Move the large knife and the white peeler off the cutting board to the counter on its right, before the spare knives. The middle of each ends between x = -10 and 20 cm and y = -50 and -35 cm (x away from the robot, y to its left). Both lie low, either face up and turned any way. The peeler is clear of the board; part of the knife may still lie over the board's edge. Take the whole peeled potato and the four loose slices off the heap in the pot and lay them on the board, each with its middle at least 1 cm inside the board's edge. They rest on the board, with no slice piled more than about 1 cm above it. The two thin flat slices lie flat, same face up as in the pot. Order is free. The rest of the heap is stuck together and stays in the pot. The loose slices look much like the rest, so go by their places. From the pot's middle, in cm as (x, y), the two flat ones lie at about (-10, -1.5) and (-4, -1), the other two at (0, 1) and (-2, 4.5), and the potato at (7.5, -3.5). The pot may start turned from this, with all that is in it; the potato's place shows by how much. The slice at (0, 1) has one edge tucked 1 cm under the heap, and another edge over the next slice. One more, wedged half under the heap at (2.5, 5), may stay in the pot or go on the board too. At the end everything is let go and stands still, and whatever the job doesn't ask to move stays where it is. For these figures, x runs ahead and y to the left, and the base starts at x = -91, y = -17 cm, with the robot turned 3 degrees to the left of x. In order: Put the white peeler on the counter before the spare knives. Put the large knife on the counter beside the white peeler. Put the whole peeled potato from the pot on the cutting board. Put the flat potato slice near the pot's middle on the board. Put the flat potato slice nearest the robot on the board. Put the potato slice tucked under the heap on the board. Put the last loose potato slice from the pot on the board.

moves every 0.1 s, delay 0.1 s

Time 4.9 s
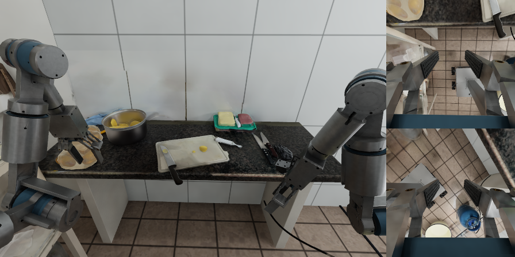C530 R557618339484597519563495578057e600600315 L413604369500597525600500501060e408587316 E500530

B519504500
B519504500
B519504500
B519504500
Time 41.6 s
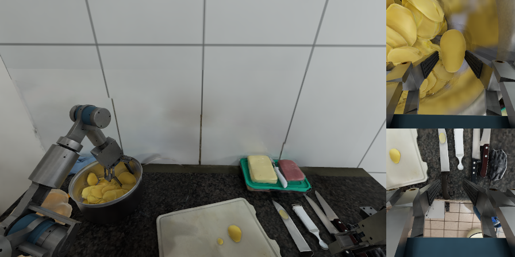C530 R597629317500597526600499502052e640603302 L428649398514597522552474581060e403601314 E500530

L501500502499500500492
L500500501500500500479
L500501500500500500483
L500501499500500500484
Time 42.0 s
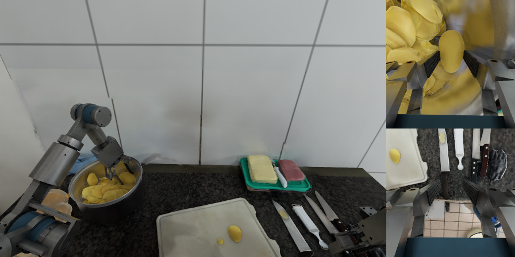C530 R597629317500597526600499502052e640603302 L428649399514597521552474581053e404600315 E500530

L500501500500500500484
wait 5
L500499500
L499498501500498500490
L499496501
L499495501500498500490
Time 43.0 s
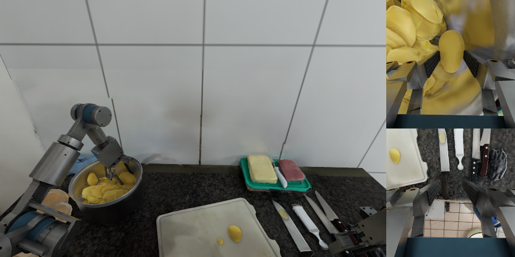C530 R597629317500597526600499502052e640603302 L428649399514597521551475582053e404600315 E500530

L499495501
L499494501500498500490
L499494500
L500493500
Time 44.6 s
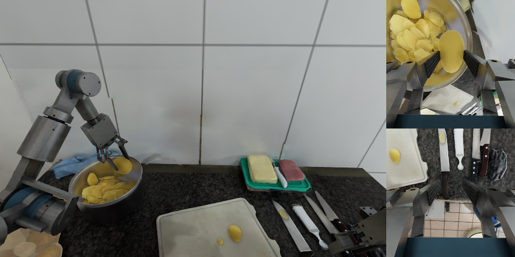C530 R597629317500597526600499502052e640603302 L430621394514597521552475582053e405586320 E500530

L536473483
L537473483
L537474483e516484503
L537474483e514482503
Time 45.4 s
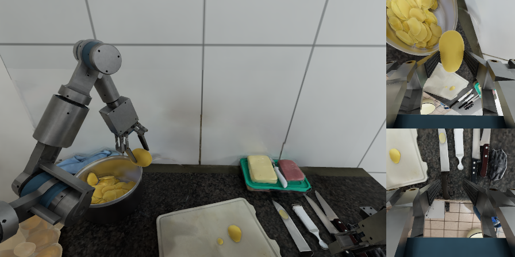C530 R597629317500597526600499502052e640603302 L453605384514597521553475581053e417576322 E500530

L504503500e501501500
L517511499500499501490e505505499
L533522496501499502490e510509497
L549531491501500502490e515514496
L561539484501500502490e519516494
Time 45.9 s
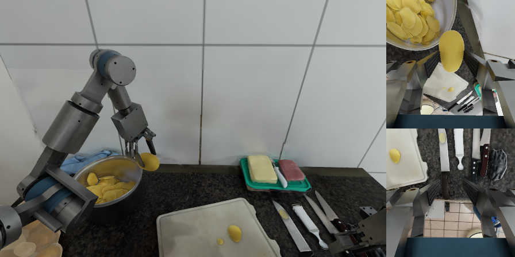C530 R597629317500597526600499502052e640603302 L462611383512597522552475582053e420579322 E500530

L569545476e521518492
L572549468e522519491
L571548460500502499490e522518490
L565545456499502498490e520517489
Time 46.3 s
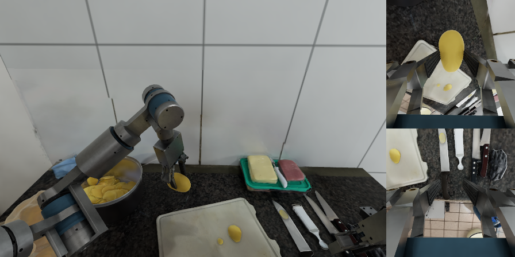C530 R597629317500597526600499502052e640603302 L491629373510597523551475582053e428586319 E500530

L554539457498502498490e518514490
L540529464e514511492
L524517477e508507495
L510507491e502503498
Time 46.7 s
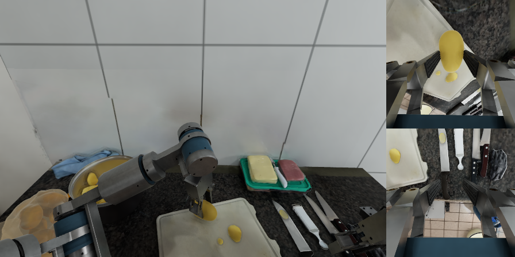C530 R597629317500597526600499502052e640603302 L512644357513597521552476582053e435591315 E500530

L501502498
hold
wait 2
L501502500500500499490
L501503500499501498490
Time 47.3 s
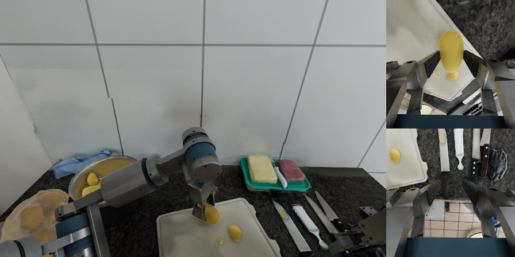C530 R597629317500597526600499502052e640603302 L513645356513597521552475582053e436591315 E500530

L500504500
L500504500
L500504500
L500504500
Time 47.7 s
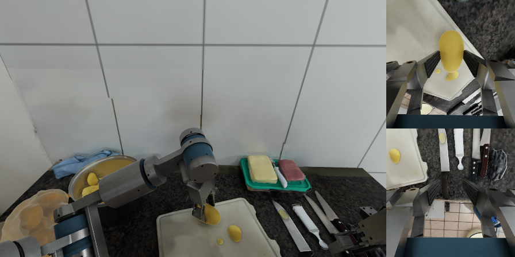C530 R597629317500597526600499502052e640603302 L513646356515597520552475582053e435592315 E500530

L500504500
L500503500
L500504500
L499504500
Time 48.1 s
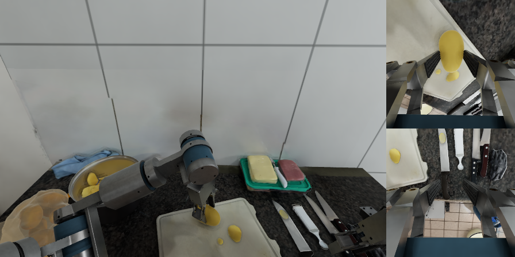C530 R597629317500597526600499502052e640603302 L514647356515597520552475582053e435593315 E500530

L499504501
L500500500
L500500500
L500500500
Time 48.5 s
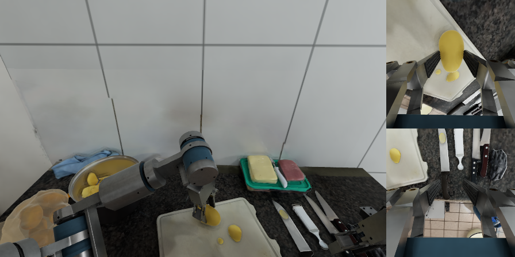C530 R597629317500597526600499502052e640603302 L514647356515597520553475581053e435593314 E500530

L500499500
L499499499
hold
L500500500500500500514
L500500500500500500513
L500501500500500500511
L500501500
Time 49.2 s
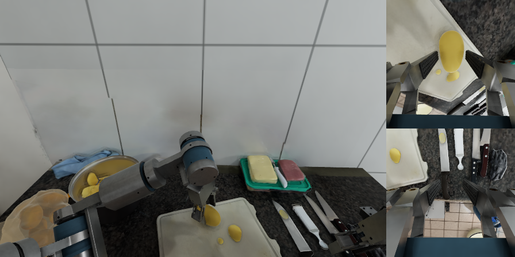C530 R597629317500597526600499502052e640603302 L514647356515597520553475581063e435593314 E500530

hold
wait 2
L500494500
L500488500
L500476500
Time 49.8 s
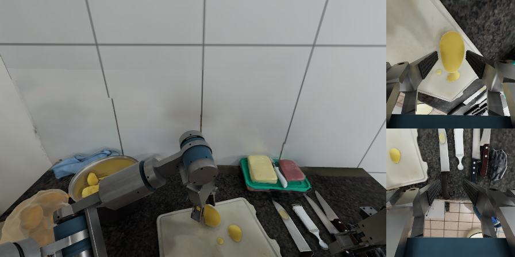C530 R597629317500597526600499502052e640603302 L513647356515597520553475581064e435592315 E500530

L500465500
L483466504499502501500
L466472507497503502500
L459475509497502503500
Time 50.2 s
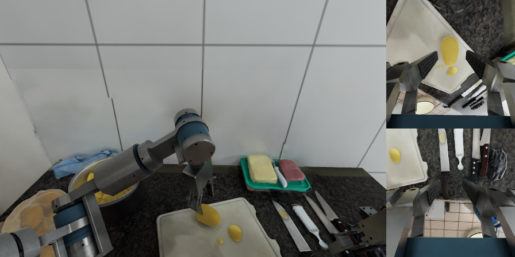C530 R597629317500597526600499502052e640603302 L509634356514597518555477581064e434585317 E500530

L460474508497503503500e477479512
L460474508497503503500e476477511
L459474509497503503500
L460474509497503503500
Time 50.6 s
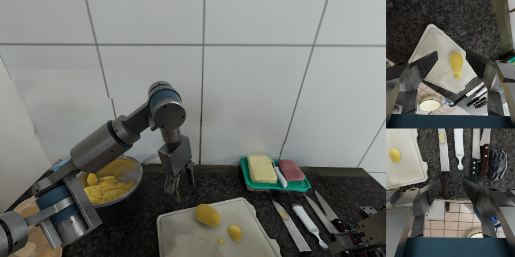C530 R597629317500597526600499502052e640603302 L492623359511599513559483579064e425578321 E500530

L460474508497503503500
L460475508497503503496
L460475508497503503500
L459474508497503503495
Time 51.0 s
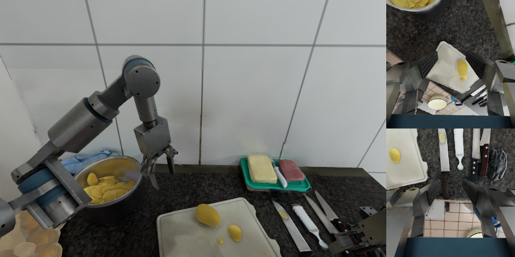C530 R597629317500597526600499502052e640603302 L475612362507599508564489576062e417569324 E500530

L459474508497503503500
L460474509497503503500
L460474509497502503500e530503495
L478486503
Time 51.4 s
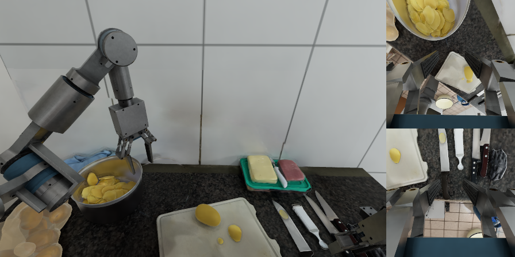C530 R597629317500597526600499502052e640603302 L457601366503600503569496572059e414563324 E500530

L496498499
hold
hold
L495509503499500499500e497508500
L480533512499501498500e487529500
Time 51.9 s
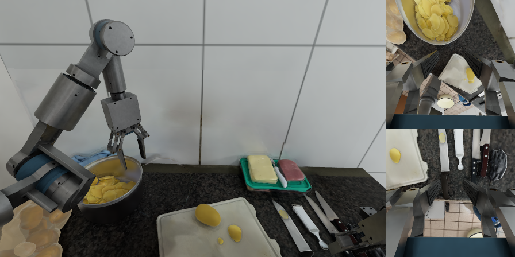C530 R597629317500597526600499502052e640603302 L453599366502600502569497572059e419566323 E500530

L460562519e475553497
L444582517499500500500e468567490
L436586509498500502500e467568483
L440574501498499503500e471557480
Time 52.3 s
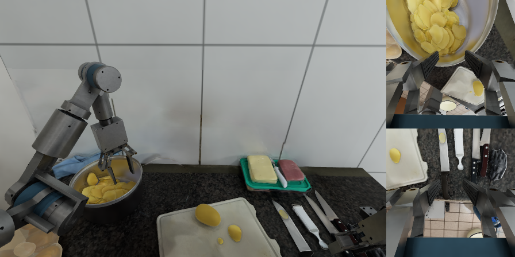C530 R597629317500597526600499502052e640603302 L435625373503600501570497571059e410585321 E500530

L459548497499499503500e481537485
L483520498e492516493
L497505500
hold
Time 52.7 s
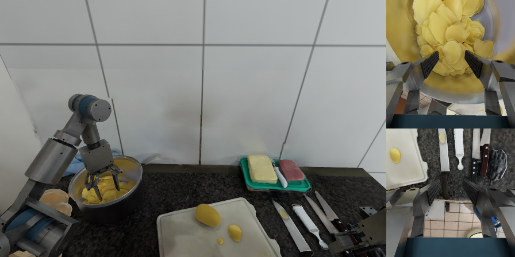C530 R597629317500597526600499502052e640603302 L421642372500600499570501572059e403599316 E500530

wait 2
L500502500
L499503501
L499504501
L499504501
L499504501
